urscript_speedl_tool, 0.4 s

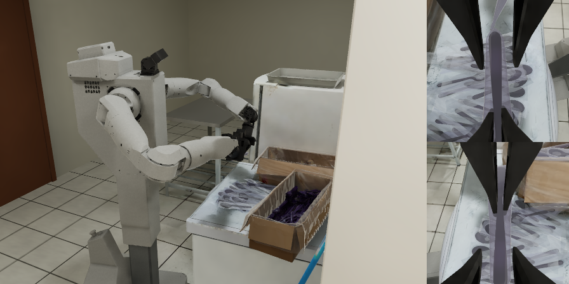R 118 703 1695, 27 64 72, 94 1 -35, 29. L 143 705 1749, -23 81 -54, -92 0 39, 7. Base. Head 6 55. Camera 917, 0 34 94, 100 0 0

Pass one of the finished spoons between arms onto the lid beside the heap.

speedl(in_tool([-0.003, 0.006, 0.010, -0.01, 0.00, 0.01]), a=5) # right
rq_move(255) # right
speedl(in_tool([0.000, 0.000, 0.000, 0.00, 0.00, 0.00]), a=5) # left
rq_move(255) # left
set_base([0.000, 0.000, 0.000])
set_head([0.00, 0.00])
